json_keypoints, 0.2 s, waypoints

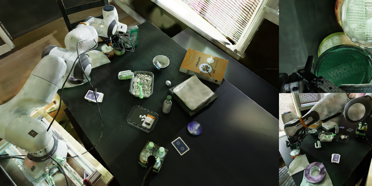R 767 288 64, 11 4 -99, 19 98 6, 88. Camera 82 -510 1086, 40 34 -85, 64 -76 0
{"arm": {"points": [754.4, 283.0, 183.4, 756.8, 235.6, 60.7, 777.8, 341.1, 67.7]}}

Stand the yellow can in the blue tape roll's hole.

{"arm": {"points": [750.7, 283.9, 187.6, 753.6, 236.4, 64.9, 774.7, 341.8, 71.9]}}
